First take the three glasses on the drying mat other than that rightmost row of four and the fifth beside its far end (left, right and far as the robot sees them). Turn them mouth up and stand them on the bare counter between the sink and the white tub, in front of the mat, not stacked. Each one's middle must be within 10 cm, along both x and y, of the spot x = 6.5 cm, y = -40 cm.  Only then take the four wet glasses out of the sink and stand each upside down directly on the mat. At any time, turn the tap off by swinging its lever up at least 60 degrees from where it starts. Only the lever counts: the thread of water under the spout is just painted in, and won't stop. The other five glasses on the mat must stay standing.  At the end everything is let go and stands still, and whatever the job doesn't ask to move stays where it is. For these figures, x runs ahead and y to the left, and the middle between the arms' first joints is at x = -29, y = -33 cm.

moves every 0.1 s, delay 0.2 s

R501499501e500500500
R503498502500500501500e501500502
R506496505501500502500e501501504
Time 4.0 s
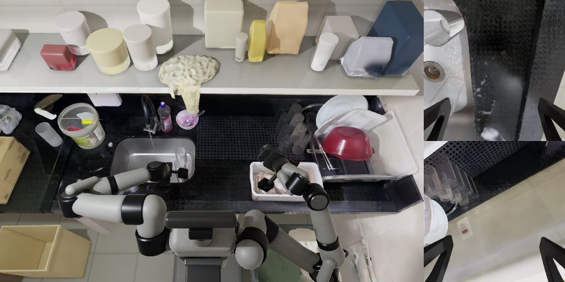C558 R552714363497561579414458530089e588741269 L443792365499600497501497400089e389703314

R512493508501501504500e502502507
R517489510502502505500e503502509
R520488512503502505500e503502511
R523488515503503506500e503503513
R525488517502502507500e504502515
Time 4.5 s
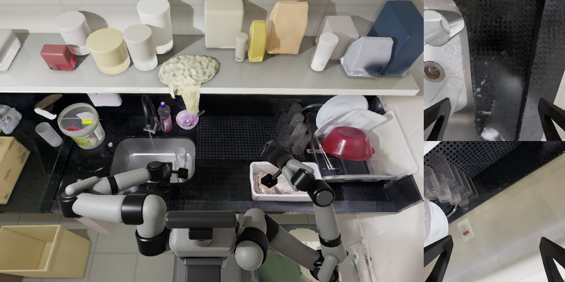C558 R558712367494561579418452531089e589741273 L443792365499600497501497400089e389703314

R527488519502502508500e505501517
R530490521502503507500e504501518
R530492523501503508500e504501520
R530494525501502508500e504500522
R530497527500502508500e504499523
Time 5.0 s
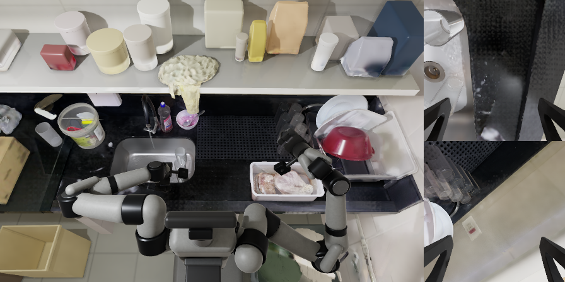C558 R573709379489559580428440535089e592742282 L443792365499600497501497400089e389703314

R528500529499502508500e504498524
R526503531498502508500e503496525
R523507533497502507500e503495526
R520510534496501507500e502494526
R515513534495500506500e501492527
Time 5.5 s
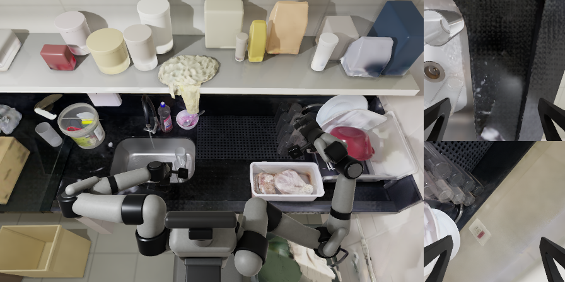C558 R585713393484562577439433542089e593741292 L443792365499600497501497400089e389703314

R511516534494500505500e501491526
R506519533493499503500e500489526
R503521532493499502500e499488526
R499523530492498500500e498486525
R495525528491498499500e498485524
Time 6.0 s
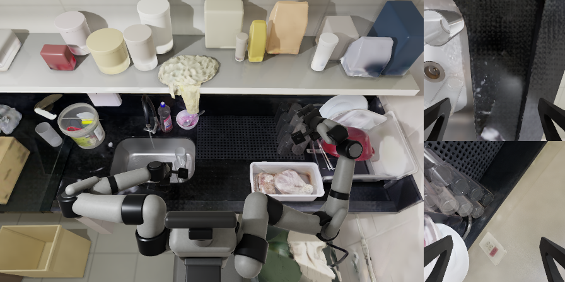C558 R590725410479571567444435552089e594736305 L443792365499600497501497400089e389703314

R492525525490497498500e497483523
R491525521490497497500e496482522
R491525517490497495500e496482520
R491525513490496493500e495482518
R491525510490496492500e495481517
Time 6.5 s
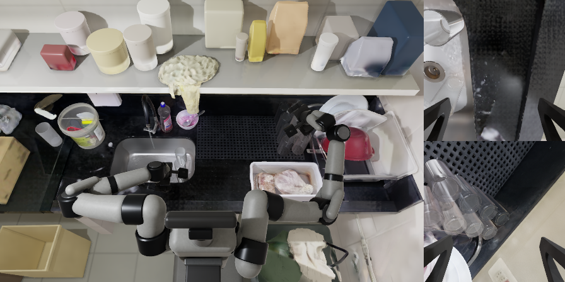C558 R586744421481586547439452563089e592728316 L443792365499600497501497400089e389703314

R493523506490496492500e494481515
R495521503491496491500e494482513
R498519501492497490500e494482511
R499517498492497490500e494483510
R502515497492497491500e494484509
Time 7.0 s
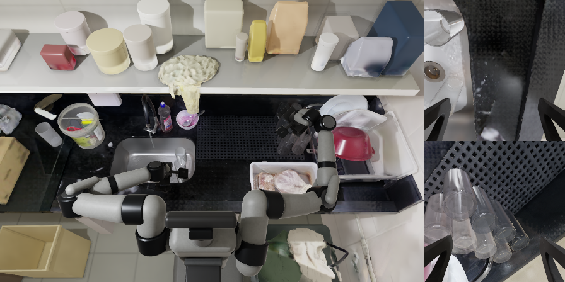C558 R584757422491595530430473566089e590721323 L443792365499600497501497400089e389703314

R505512496493497491500e494484508
R506510495494497491500e495486506
R506507494495497492500e496488504
R505505495496498493500e496489504
R505504496497498494500e497491503
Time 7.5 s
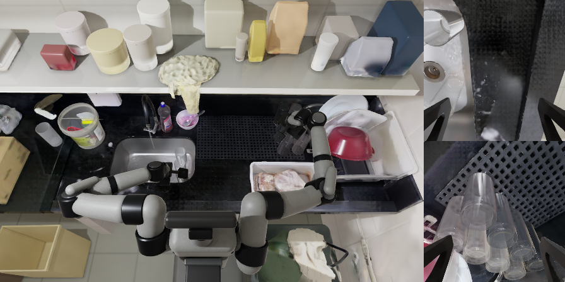C558 R586766419505598517425493566089e587714326 L443792365499600497501497400089e389703314

R504502498498499496500e497494503
R503500499e498496502
Re498498502
hold
hold
